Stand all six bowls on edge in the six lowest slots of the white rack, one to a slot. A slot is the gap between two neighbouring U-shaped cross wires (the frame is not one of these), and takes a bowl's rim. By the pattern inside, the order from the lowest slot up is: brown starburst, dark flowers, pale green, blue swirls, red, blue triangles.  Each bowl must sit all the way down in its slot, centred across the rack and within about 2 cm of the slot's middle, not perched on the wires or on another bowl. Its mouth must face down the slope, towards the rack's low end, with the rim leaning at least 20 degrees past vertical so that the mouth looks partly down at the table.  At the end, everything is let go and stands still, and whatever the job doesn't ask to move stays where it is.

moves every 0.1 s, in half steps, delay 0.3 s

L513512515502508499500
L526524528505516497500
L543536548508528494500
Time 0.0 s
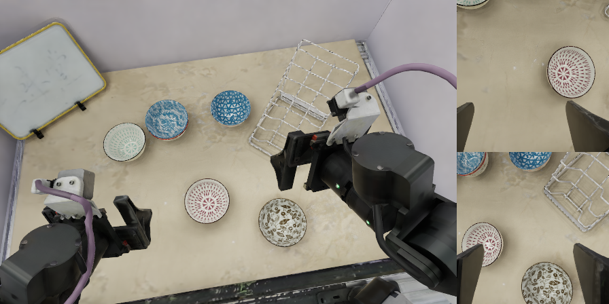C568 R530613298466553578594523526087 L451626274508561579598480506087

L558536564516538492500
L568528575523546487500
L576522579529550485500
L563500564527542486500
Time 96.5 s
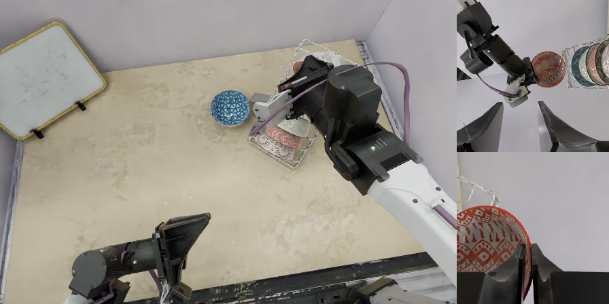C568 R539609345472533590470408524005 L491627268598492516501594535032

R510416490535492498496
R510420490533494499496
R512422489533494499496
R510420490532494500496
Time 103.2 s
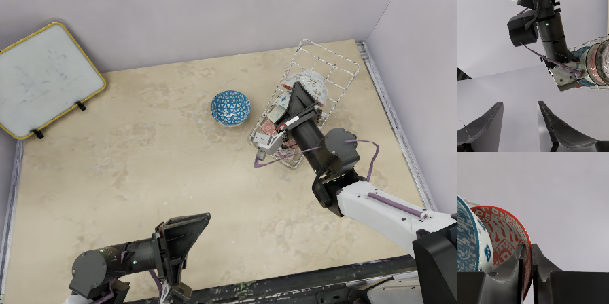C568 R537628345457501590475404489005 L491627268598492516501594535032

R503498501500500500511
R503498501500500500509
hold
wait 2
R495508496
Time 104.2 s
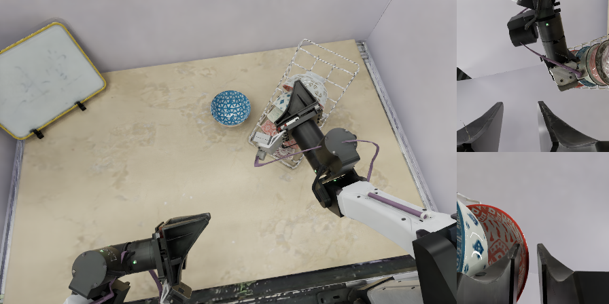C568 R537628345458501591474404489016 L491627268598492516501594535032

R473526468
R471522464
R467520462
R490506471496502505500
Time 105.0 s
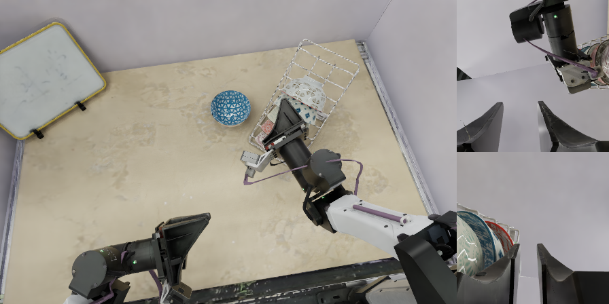C568 R530633336455500589474404487016 L491627268598492516501594535032

R529554497479508502500
R514582500479504497500
R508580502480502499500
R508562502486502500500
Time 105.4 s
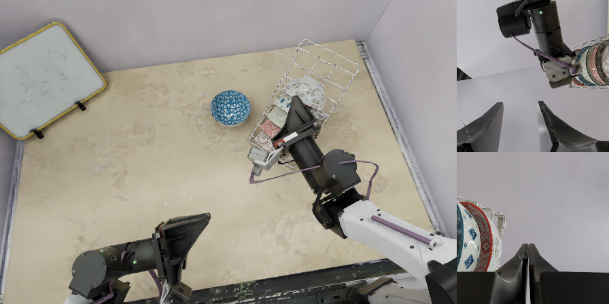C568 R535627335458498591478403488000 L491627268598492516501594535032

R507544500491502504500
R505536497493504504500
R504540495492504503500
R500540493492502503500
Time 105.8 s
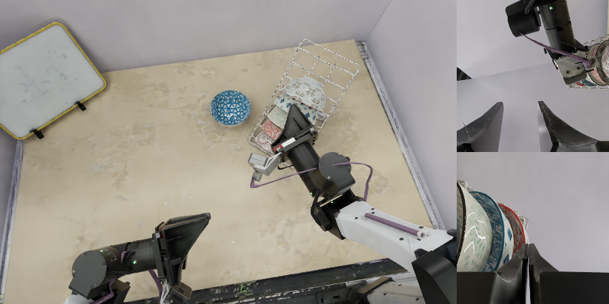C568 R535634335458504591476403493000 L491627268598492516501594535032

R501536494492502503500
R502530496492502503500
R501526497492502503500
R501526497491502501500
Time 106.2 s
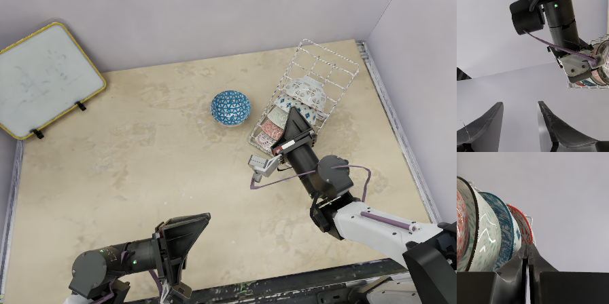C568 R535637334458503591476403492000 L491627268598492516501594535032

R501528497489502502500
R501530497488502501500
R501528497490502500500
R501524497492502498500
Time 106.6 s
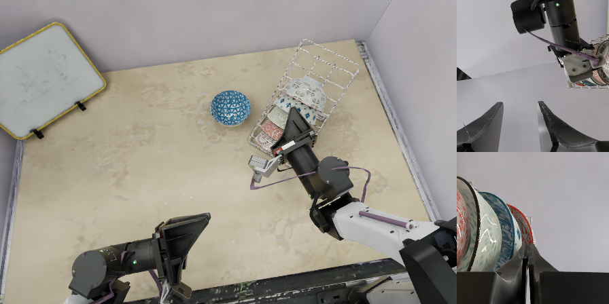C568 R535636334458502591477403492000 L491627268598492516501594535032

R502518499493502500500
R500512500
R501512502
R501512502
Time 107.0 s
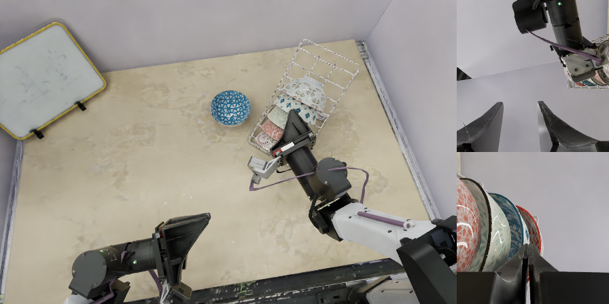C568 R535638334459504591477403494000 L491627268598492516501594535032

R501510502
R501510502
R500510500
R501510502
R501510502
R501510502
R500510500
R500510500
R500490500499500498500
R501472502500500500500
R494462495498504508500
R485454486498510518500
R478442481499516530500
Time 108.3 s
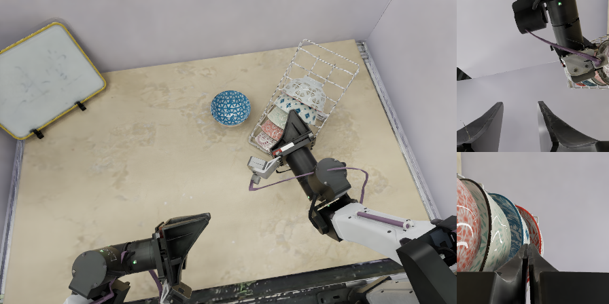C568 R535639334459505591478403495000 L491627268598492516501594535032

R475430481501522540500
R480420492504528548500
R486408500511532555500
R488404508514536560514
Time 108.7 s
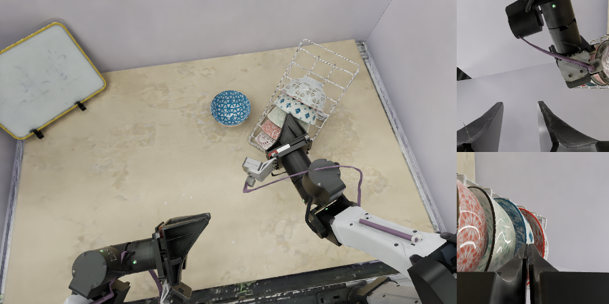C568 R532640330463512592484402506000 L491627268598492516501594535032

R489408512516536562509
R488422518513536561515
R487436521510536561505
R487442521510536561513
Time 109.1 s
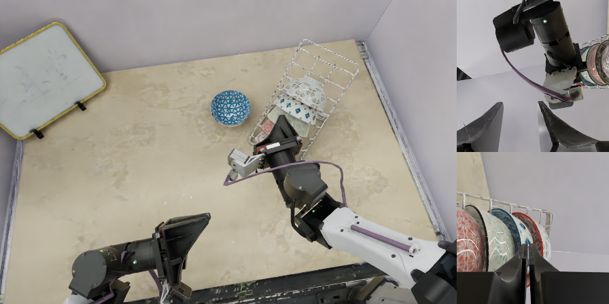C568 R528635330475509596505401511011 L491627268598492516501594535032

R485444520511534563509
R485446520513534561515
R484450518513534561509
R482454520511534563507
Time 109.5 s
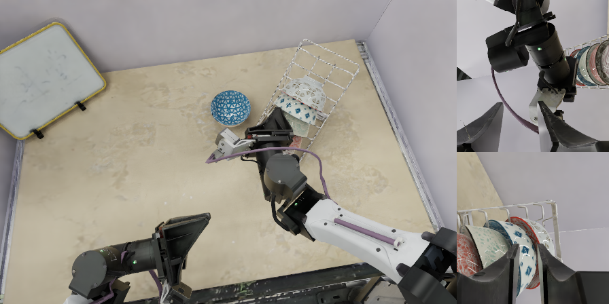C568 R524634333490508599528405510023 L491627268598492516501594535032

R482456520511532563500
R482460520511532563500
R484464518511532563500
R480470516512532560500
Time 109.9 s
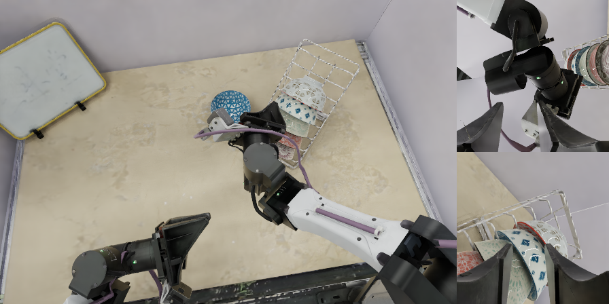C568 R521634336504508600550414505031 L491627268598492516501594535032

R477472516512532560500
R478476515512534560500
R478480515512534560500
R483484514512534560500
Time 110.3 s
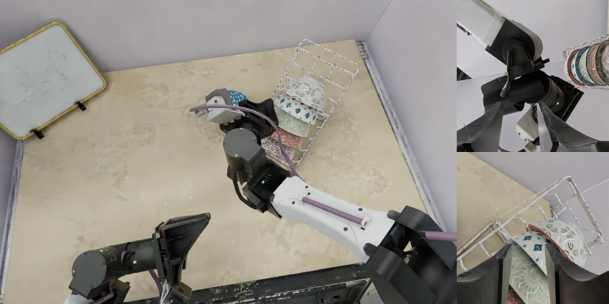C568 R519634339518511598569428495031 L491627268598492516501594535032

R483490514512534557500
R487494513512532557500
R488498515512534557500
R492500513514534556500
